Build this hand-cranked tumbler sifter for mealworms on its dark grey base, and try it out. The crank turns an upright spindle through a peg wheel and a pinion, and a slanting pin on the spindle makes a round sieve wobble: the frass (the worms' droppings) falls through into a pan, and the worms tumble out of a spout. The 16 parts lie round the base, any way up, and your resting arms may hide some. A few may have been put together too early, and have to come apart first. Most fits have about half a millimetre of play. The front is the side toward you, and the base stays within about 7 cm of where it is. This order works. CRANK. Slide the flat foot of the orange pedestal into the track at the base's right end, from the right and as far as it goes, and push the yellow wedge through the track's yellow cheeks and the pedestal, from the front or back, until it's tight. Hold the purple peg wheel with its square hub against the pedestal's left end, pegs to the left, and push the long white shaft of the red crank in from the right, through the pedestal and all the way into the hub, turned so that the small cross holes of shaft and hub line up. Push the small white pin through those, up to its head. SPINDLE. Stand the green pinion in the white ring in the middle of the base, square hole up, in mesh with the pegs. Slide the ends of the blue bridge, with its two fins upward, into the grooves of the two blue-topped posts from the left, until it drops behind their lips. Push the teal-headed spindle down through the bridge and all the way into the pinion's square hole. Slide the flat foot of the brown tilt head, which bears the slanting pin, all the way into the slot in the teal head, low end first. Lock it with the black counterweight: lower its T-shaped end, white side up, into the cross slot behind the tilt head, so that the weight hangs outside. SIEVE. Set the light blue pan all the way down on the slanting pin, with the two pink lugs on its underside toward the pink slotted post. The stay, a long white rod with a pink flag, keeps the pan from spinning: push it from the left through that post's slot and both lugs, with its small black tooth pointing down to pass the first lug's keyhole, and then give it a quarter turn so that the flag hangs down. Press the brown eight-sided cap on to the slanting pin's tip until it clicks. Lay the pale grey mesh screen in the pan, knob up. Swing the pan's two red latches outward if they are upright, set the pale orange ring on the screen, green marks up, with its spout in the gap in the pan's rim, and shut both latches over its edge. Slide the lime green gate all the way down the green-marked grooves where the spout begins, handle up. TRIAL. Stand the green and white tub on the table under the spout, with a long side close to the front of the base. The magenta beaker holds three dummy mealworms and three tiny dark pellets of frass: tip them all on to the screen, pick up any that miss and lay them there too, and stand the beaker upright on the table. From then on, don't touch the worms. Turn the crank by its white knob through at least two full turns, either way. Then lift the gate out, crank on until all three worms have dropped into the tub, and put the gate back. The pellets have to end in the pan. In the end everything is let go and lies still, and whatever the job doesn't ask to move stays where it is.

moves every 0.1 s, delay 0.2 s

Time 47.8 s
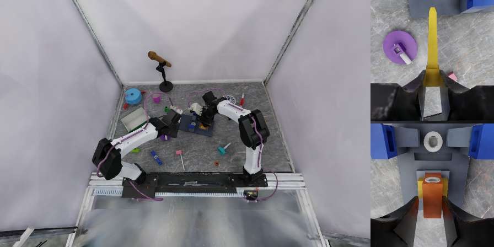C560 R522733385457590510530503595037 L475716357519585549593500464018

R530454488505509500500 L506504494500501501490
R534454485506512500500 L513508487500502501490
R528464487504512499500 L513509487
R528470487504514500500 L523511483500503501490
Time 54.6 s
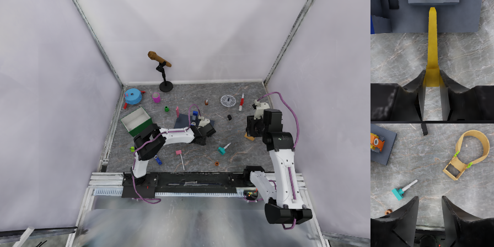C560 R580688350495570572600500506037 L514738355516585550596499471018

L503501505
L503501505
L503501504
L503501503
L504501502
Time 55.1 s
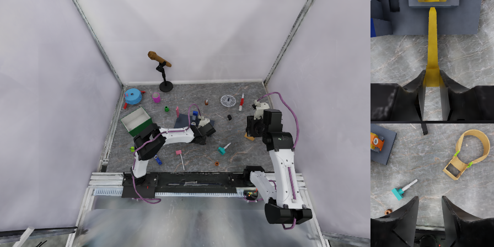C560 R580688350495570571600500506037 L514738355516585550596499471018

L504500502
L503499501
hold
hold
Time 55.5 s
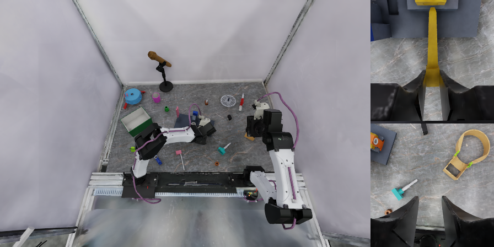C560 R580688350495570571600500506037 L515738356516585550596499470018

hold
L500500501
L500500502
hold
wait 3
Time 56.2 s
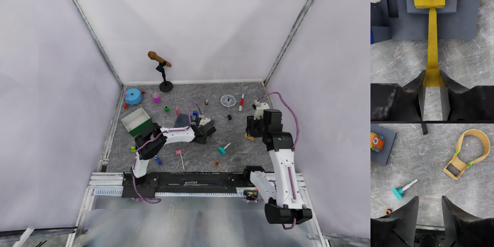C560 R580688350495570571600500506037 L515738357517585551596499471018

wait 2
L500500501
L501500503
L501500504
L501500505
L500501503
hold
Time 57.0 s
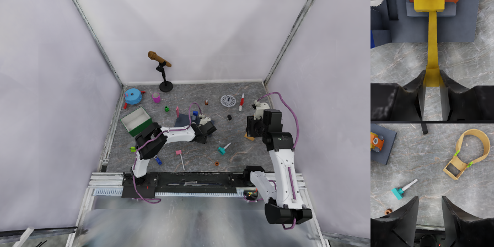C560 R580688350495570571600500506037 L516738358517585551596499471018

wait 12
L500500502
L501500505
L502500507
L501500509
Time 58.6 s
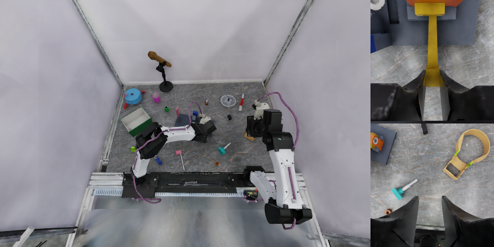C560 R580688350496570571600500506037 L516738359517585551596499470018

L501500509
L501500507
L501500507
L501500508
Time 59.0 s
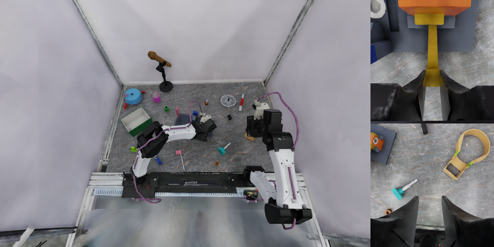C560 R580688350496570571600500506037 L517738361517584551596499471018

L501500507
L502500508
L502500507
L501500507
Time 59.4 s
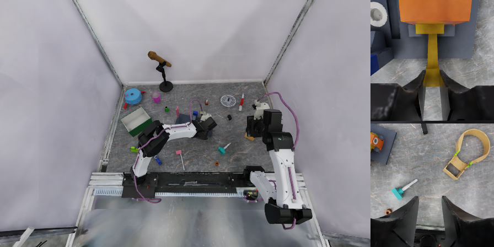C560 R580688350496570571600500506037 L518738364517584551596499471018

L502500507
L502500507
L502500507
L502501508
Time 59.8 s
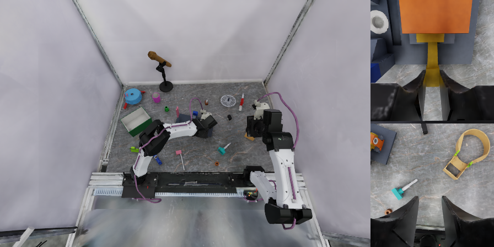C560 R580688350496570571600500506037 L518738366516585551596499471018

L503500511
L504500512
L505500515
L505500517
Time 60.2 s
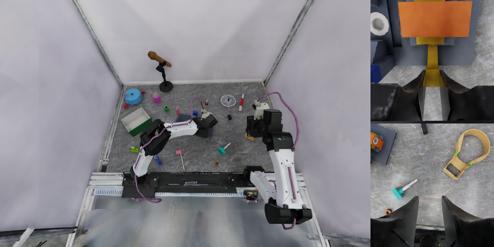C560 R580688350496570571600500506037 L518738367515586549595500470018

L506500518503499498490
L505499513502499498490
L503499508
L503499507
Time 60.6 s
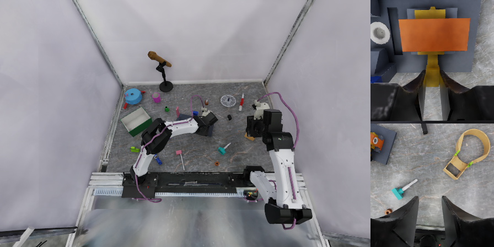C560 R580688350496570571600500506037 L519738369515586549595500470018

L503499507502499498490
L503500507502499498490
L503499507503499498490
L503499507502499498490
L503499507502499498490
L503499507502499498490
L504491515506497497490
L504482523510496496490
L505475531513494494490
L506468539516492492490
L506463546519490491490
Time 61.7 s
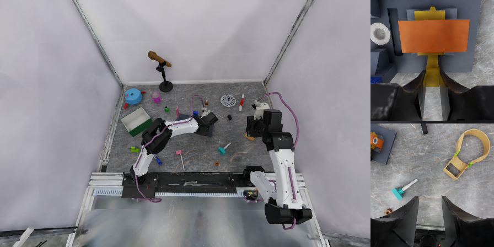C560 R580688350496570571600500506037 L519738370515586549595500469018

L507457553522489489490
L507457552522489489490
L507457552522489490490
L505467540517491492490
L503478529513493494490
L502487519510495496490
L501491515508496497490
L500496507505497499490
L498500502503499500490
L497503497501500501490
L497506493500500502490
L496508490498501503490
L496509488498501503490
L498505493499501502490
L500500497500500500490
L500500498
L500501497
L500500497
L500500497
L500501497
L500501497
L500500497
L500501497
L500501497
L500501497
L500500498
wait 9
L499499499
L499496500
L499496500
L499496500
L499498500
L499500500
L499500500500500500514
L499500500500500500512
L499500500500500500511
hold
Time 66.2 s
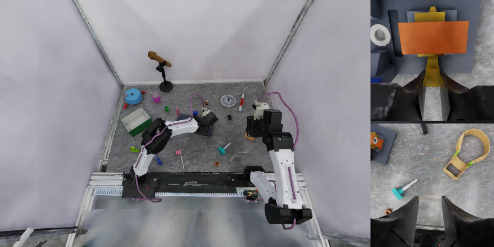C560 R580688350496570571600500506037 L519738370516586549595500469023

L498500499
L497500499
L497500499
L498500499
L498500499
L498500499
L498500499
hold
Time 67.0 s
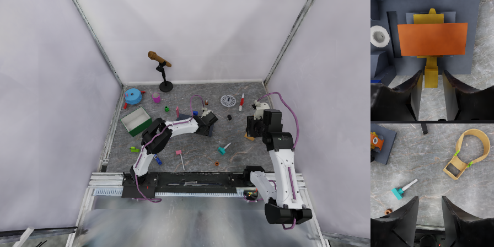C560 R580688350496570571600500506037 L519738370516585549595500469029

hold
hold
hold
hold
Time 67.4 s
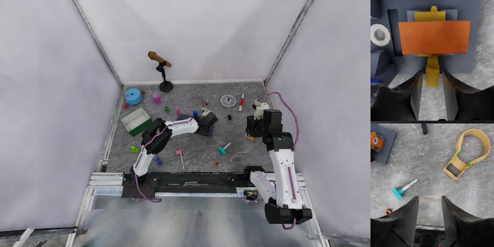C560 R580688350496570571600500506037 L519739370515586549595500469029

hold
L499493497
L496488494500499500500
R494504505499498500500 L494480491
R488508510498496501500 L493472489
R477514515496494502500 L486462490
R468519519495492503500 L479456490501501498500
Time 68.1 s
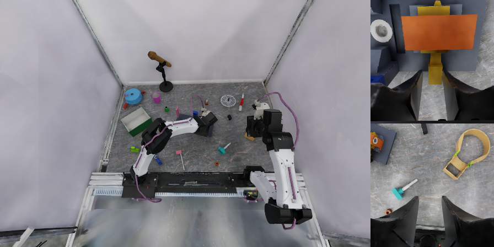C560 R579688350495570571600500506037 L517738369513587547595502470029

R461517522496493503500 L469458492500502499500
R459513523498494503500 L460462493499503500500
R461507522500496503500 L461470496498504500500
R460504521500498504500 L459475497497504500500
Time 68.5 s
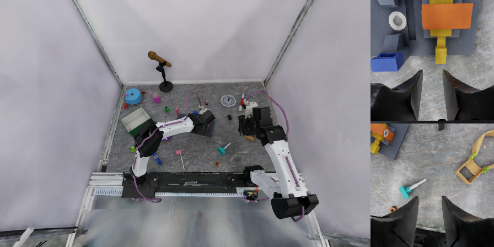C560 R569695354487576564598503518037 L513727366516586548595500470029

R458502520500499504500 L460478497497505499500
R455499520500499504500 L459478496497506499500
R466494518502500503500 L470483496498506498500
R465489519503501504500 L470482496498506498500
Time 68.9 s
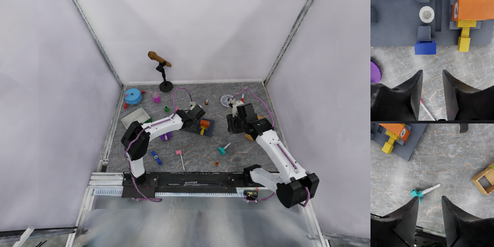C560 R557701358481580557597505525037 L500720366515587547595500469029

R462488518504501504500 L469484495498506497500
R453490518502500503500 L461484494498506498500
R461491516502500503500 L468486496499505497500
R462492515502502503500 L469484495500505497500
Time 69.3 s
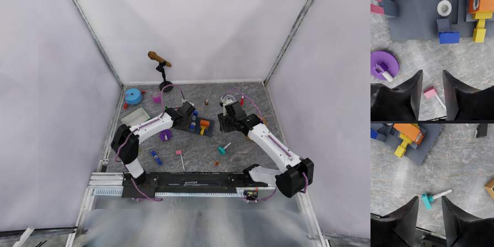C560 R547703361479582554596506528037 L489715366517587545595498468029

R461491514503502503500 L470486494499506497500
R452491515502501503500 L462487492499505497500
R460491514502501503500 L470489494499504497500
R462493512502502502500 L470488493500504497500
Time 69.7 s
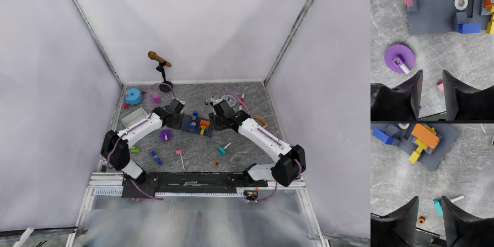C560 R535705363478584550595506530037 L478710366519587545594496467029

R462494509501503501500 L471488492500506497500
R455494508501502500500 L464489490500505497500
R464495507 L470490492500504497500
R466499505500503499500 L471489491502504497500
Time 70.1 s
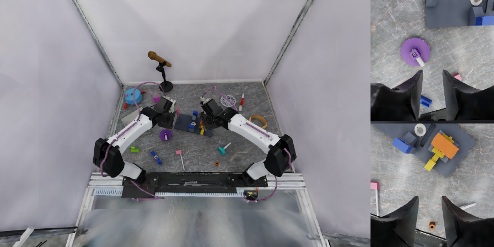C560 R524706365478584549595507532037 L466706366520586546595495468029

R466499505500504499500 L472490490502505496500
R456498506500503499500 L465490488502504496500
R465498504 L473491491502504497500
R467501502500503499500 L475489490503504497500
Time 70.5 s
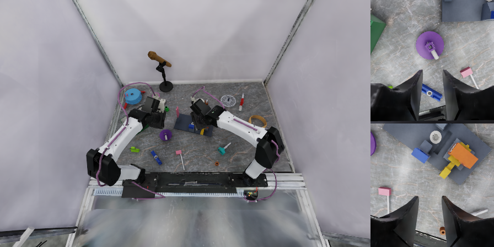C560 R512708367478585547595506532037 L455703364521585549595494470029

R467501501500504499500 L475490489503504497500
R457501503501504499500 L468489487503503497500
R465501502501503499500 L475490490503503497500
R469505500501504498500 L479486490505504498500
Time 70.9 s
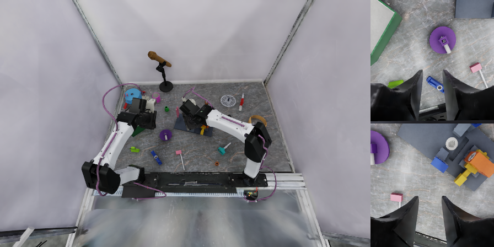C560 R501710368479586546595506532037 L444698362521583552596493473029

R471506499501504498500 L481483490506504498500
R464504501502505499500 L474478490508502498500
R466505499501503499500 L477478493508501498500
R467509497501504498500 L479477491509502499500
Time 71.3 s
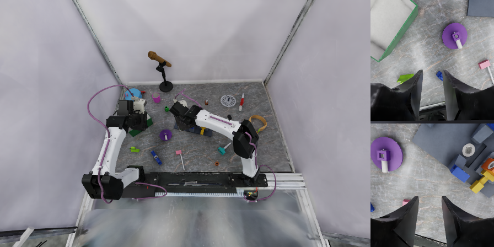C560 R490713368481587546595505531037 L433694360519580557597494476029

R467511498501505497500 L479475491509502500500
R462512498502505498500 L475471489511501501500
R460517496502505497500 L473468489512499502500
R465520494501505497500 L479470489511501502500
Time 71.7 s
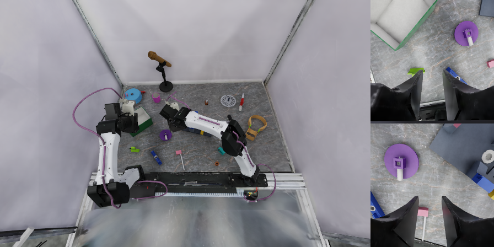C560 R479718368482587546595505530037 L423691355514577562598496483029

R470518495501506497500 L485473491510502502500
R478515495502506497500 L491478495508503501500
R484511496502506497500 L496481498507504501500
R488509496502505497500 L500483500506505501500
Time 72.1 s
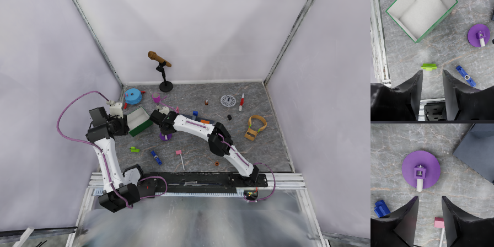C560 R466725367484587546596503528037 L413684351506573568600500490029

R490505497502504498500 L501484502506505500500
R493504497502504498500 L502488504505505500500
R496503497502504498500 L503493507504505499500
R496502497503503498500 L505496508504505498500
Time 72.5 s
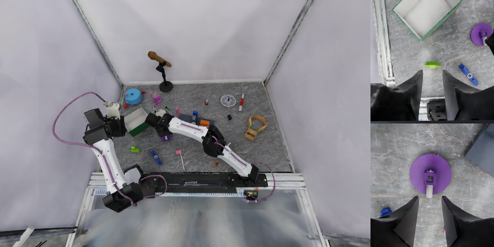C560 R462729366486588546597502525037 L411683349505572569600501491029

R496502497503503498500 L505497509503505498500
R500500498502503498500 L505497509503505498500
R504498500502503497500 L505497509503505498500
R506497501502503497500 L504497508503504498500
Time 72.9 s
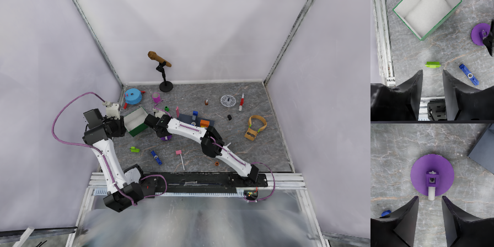C560 R461731366487588547597502524037 L411683349505572569600501491029

R505496501502502497500 L504497508504504498500
R504496501502502498500 L504497508504504498500
R503496501502502499500 L504497508504504498500
R502496501502502499500 L504497508503504499500
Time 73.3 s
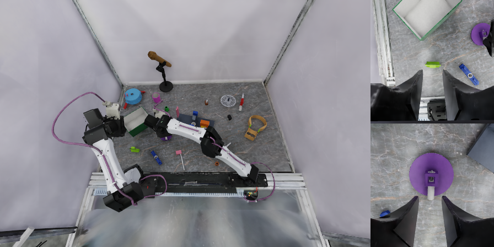C560 R461732365488588546597501523037 L411683349506572569600501491029

R502496501502502499500 L502498507502503499500
R502496501502502499500 L501499504
R501496501 L500499502
R500497500
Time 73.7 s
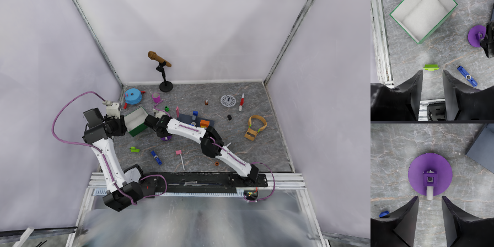C560 R462731366489588547597500523037 L412682351509571570599500488029

hold
hold
R499501498
R499501498
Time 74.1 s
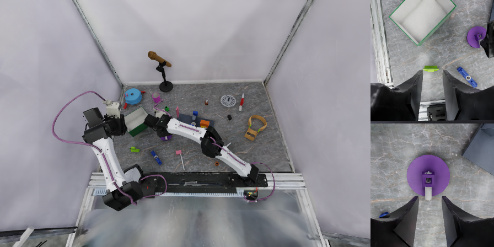C560 R462730366490587548598499521037 L412682351510570571599499487029

R499501498
hold
hold
hold
hold
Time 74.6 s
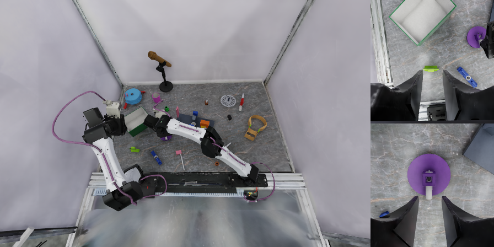C560 R462730366490587548598499521037 L412682351510570571599499487029

R500504506500501500500
R500508512500503501500
R497514515
R497517515500501501500
R496517515
R497513515
R496509515500499503500
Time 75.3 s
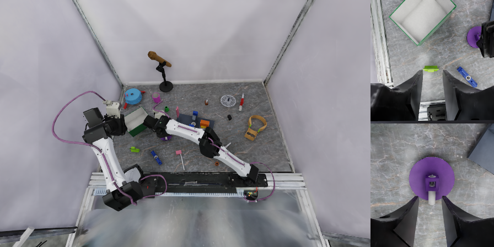C560 R461734367491587548598499521037 L412682351510570571599499487029

R495508513500499503500
R495507512500498503500
R496508510499498503500
R498507506499499501500
